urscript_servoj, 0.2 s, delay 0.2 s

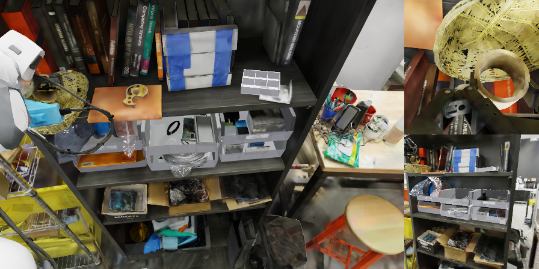R joints -47 -46 59 -86 40 111 3, 437 466 614, 65 23 -73, -34 94 0, 55. Camera -16 3 1053, 63 8 -77, 13 -99 1
servoj([-0.8227, -0.7989, 1.0327, -1.4984, 0.7020, 1.9341, 0.0475])
rq_move(97)

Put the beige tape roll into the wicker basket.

servoj([-0.8324, -0.8171, 1.0855, -1.5894, 0.7271, 2.0191, 0.0335])
rq_move(213)
